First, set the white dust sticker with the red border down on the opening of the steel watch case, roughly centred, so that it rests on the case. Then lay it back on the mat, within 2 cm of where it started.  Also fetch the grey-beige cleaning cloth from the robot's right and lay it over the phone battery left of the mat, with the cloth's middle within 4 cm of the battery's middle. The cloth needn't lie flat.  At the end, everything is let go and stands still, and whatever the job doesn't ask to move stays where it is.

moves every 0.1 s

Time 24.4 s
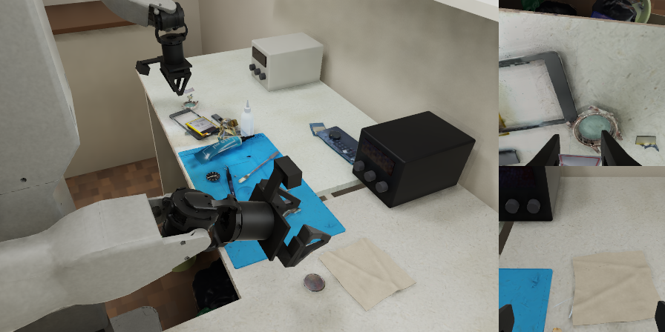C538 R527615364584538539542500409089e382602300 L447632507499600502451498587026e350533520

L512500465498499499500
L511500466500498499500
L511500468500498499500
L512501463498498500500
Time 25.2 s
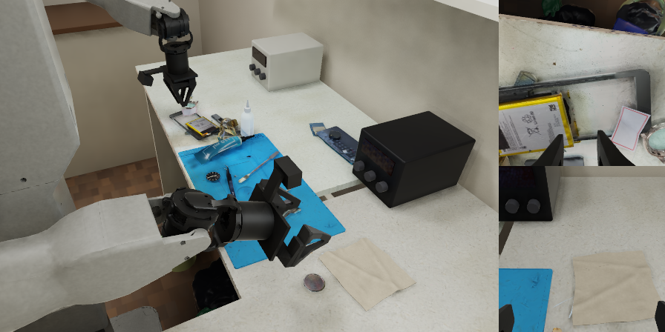C538 R527615364584538539542500409089e382602300 L453631489499600502448498585021e356540519

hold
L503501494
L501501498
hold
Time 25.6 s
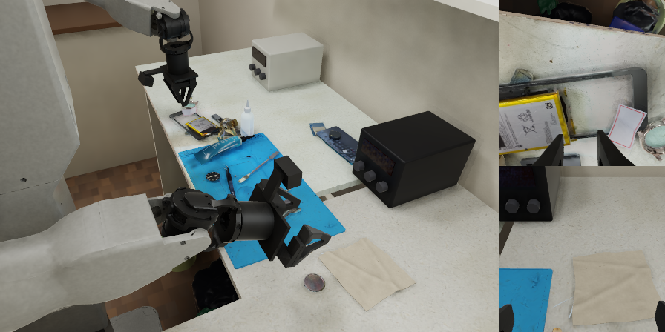C538 R527615364584538539542500409089e382602300 L453631489499600502447498585021e356541519

hold
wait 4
L507504511499508500508
L514507523499517500508
L517508532500518500514
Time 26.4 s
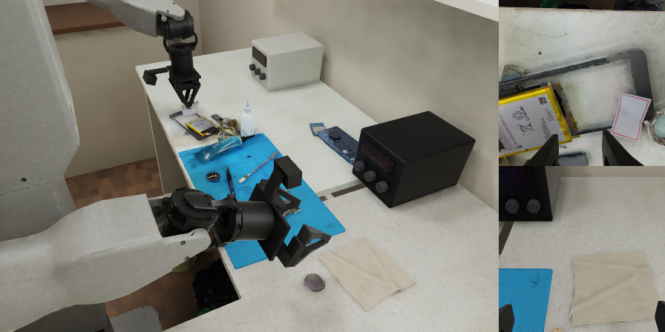C538 R527615364584538539542500409089e382602300 L456633493500600500461500592030e358542519

L516505528500515499510
L512504520500512499506
L508507514500508500500
L508506512500505500500
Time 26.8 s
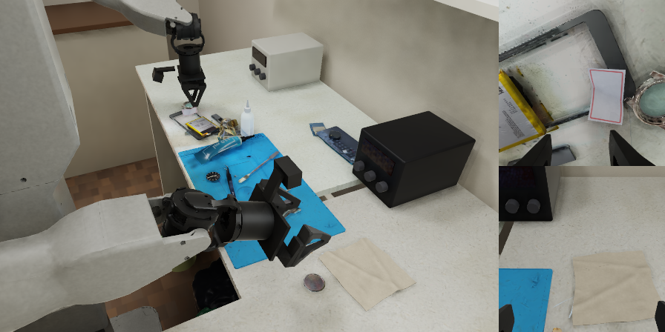C538 R527615364584538539542500409089e382602300 L459637499500600499474501597036e361541519

L510504511501504499500
L511499512502503498500
L507500508
L503503504e507494503
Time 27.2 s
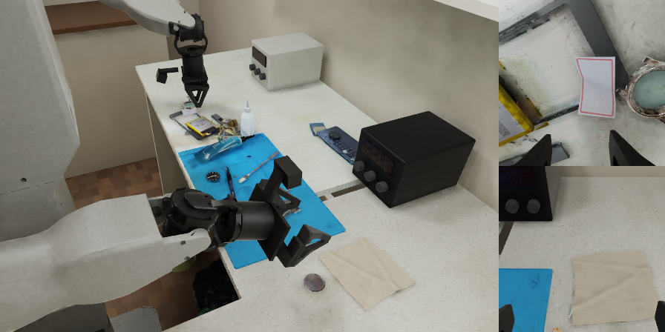C538 R527615364584538539542500409089e382602300 L461639502501600499478501597036e364540521

L502506502e508494503
L505505504
L509501506
L506500504
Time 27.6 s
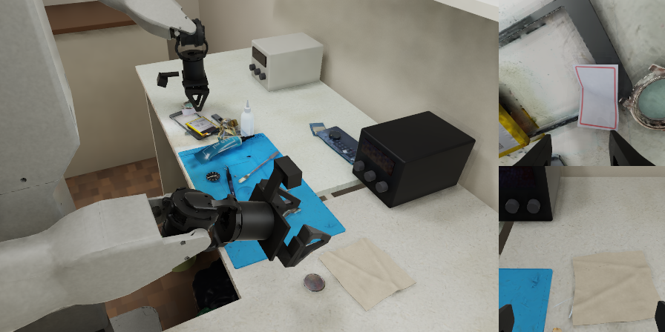C538 R527615364584538539542500409089e382602300 L461642502500600499478501598036e366539521

L501501501
Le503495502
Le503495502
L504497503
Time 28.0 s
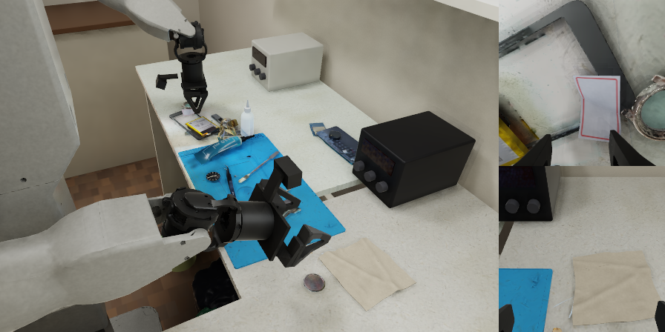C538 R527615364584538539542500409089e382602300 L461643502500600500478500598036e366538521

L506495504
L498501501
L497502499
hold
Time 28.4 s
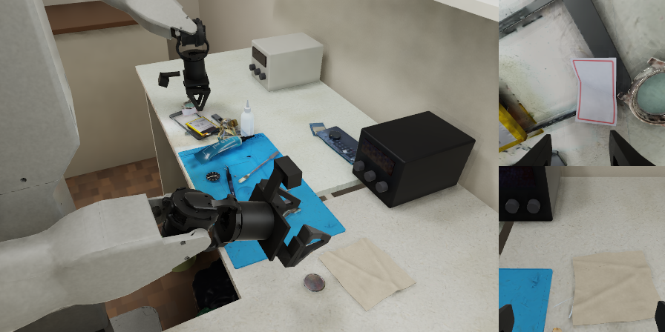C538 R527615364584538539542500409089e382602300 L462642503501600500478500598036e367538521

hold
hold
hold
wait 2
L496501503504500501506
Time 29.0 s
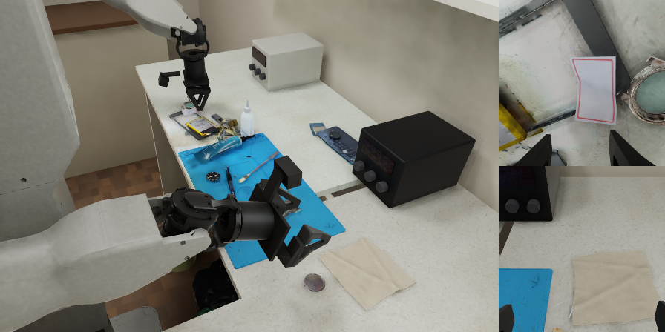C538 R527615364584538539542500409089e382602300 L462642503501600500478500598036e367538521

L494501505508499502506
L496501503506499502500
L498501499504500501500
L497502501505500501500e506497501
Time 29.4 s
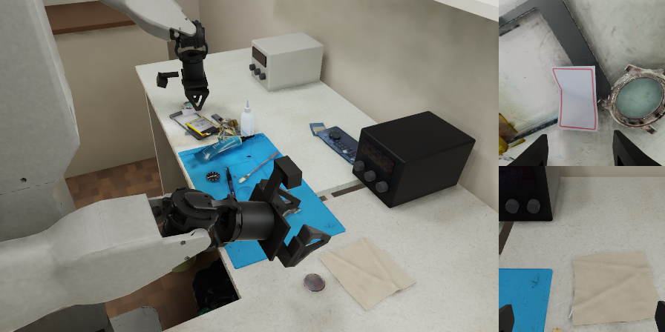C538 R527615364584538539542500409089e382602300 L460642505498599510477490597041e367538521

L498505500503499501500e506497501
L503504500
L508500501
L503500501
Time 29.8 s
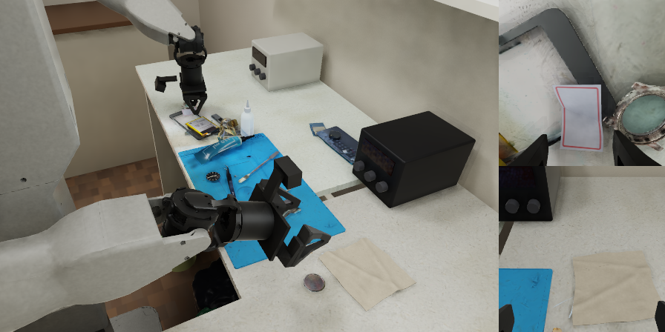C538 R527615364584538539542500409089e382602300 L459645504497599511477488597041e368538522

hold
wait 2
L502501500
L503502501
L503502500501501500495
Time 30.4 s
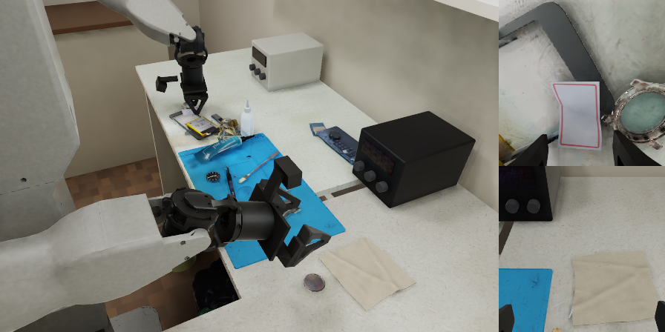C538 R527615364584538539542500409089e382602300 L459645505497599511477488596041e369538522

L503502500501501500495
L502501499
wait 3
L499501500
L499502501
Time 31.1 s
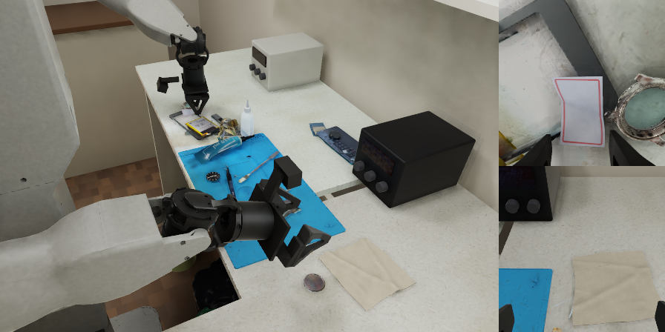C538 R527615364584538539542500409089e382602300 L460645505497599512477488597036e370539522

L499501501500500500485
L500501501500500500485
L500501501500500500492
hold
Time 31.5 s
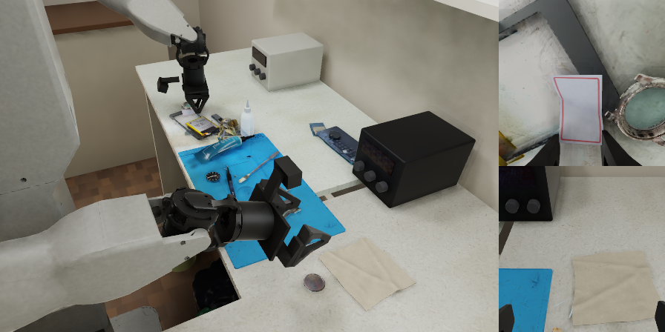C538 R527615364584538539542500409089e382602300 L460645505497599512477488597026e370538522

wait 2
L500500501500500500506
hold
L499494500
L499489500
L500486500
L501483500
L501488501
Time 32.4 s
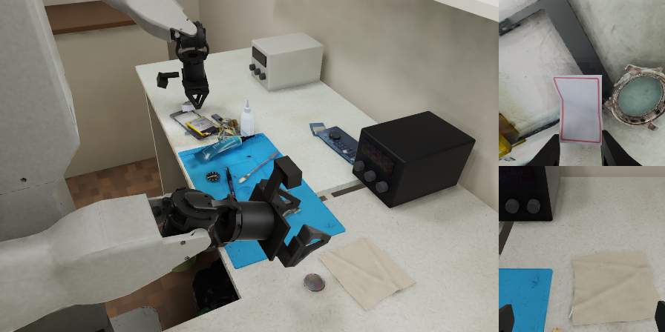C538 R527615364584538539542500409089e382602300 L461641505497599512477487597026e369537522

L500495500
hold
L499499499
L499499498
L499499498
hold
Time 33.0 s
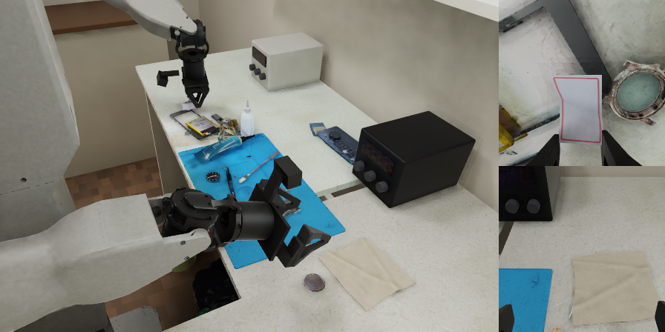C538 R527615364584538539542500409089e382602300 L461640505497599512477488597026e368536522

hold
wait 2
L503489490495497499500
L506479480490494497500
L511478474491492496500
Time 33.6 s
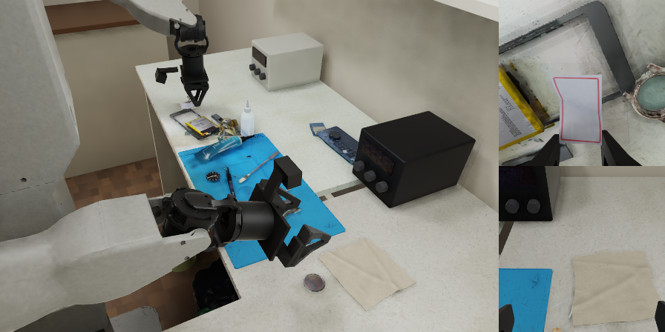C538 R527615364584538539542500409089e382602300 L462636499499600503472497596026e368536522

L512484474495490497500
L511494469498490499500
L513499462499491500500
L514501459499491500500
